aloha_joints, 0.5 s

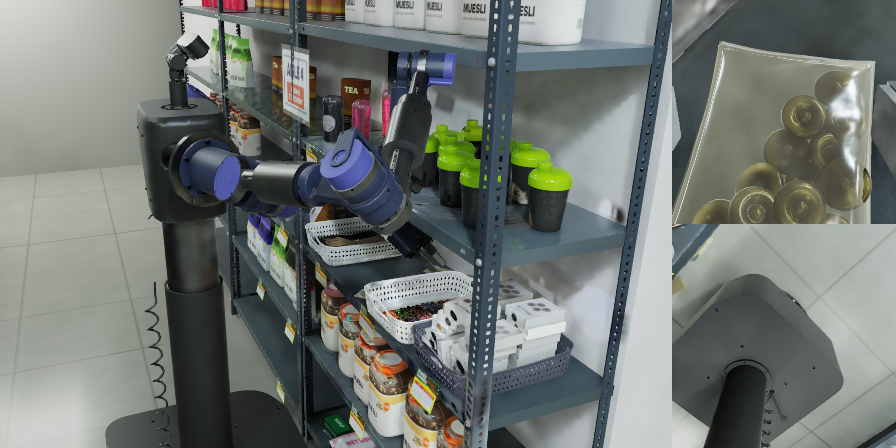R joints 65 9 -24 -110 119 122 97, 281 -543 427, -2 2 -100, -70 -72 -1, 90. L joints 39 85 -41 -51 -52 34 16, 714 -10 41, 45 -67 -58, -84 -55 -1, 60. Camera -294 -1656 876, 35 87 -34, 93 -37 0
[0.673, 1.491, -0.713, -0.890, -0.910, 0.590, 0.277, 0.67, 1.142, 0.154, -0.414, -1.926, 2.083, 2.134, 1.696, 1.00]

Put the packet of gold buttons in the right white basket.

[0.767, 1.582, -0.821, -1.080, -0.408, 0.558, -0.134, 0.21, 1.142, 0.154, -0.414, -1.926, 2.083, 2.134, 1.696, 1.00]
